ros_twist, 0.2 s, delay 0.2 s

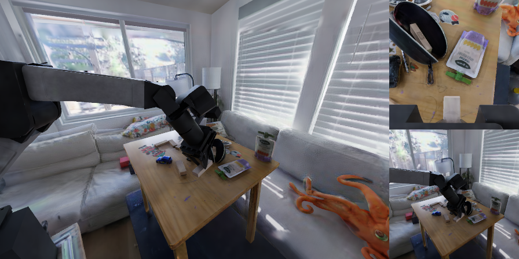R 523 -206 85, 56 -1 -83, 15 -98 11, 22. Camera 288 -477 355, 57 73 -38, 78 -63 -3

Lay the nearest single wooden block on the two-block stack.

twist: {linear: {x: -0.004, y: 0.059, z: 0.000}, angular: {x: -0.06, y: 0.01, z: 0.69}}
gripper: {position: 0.000}
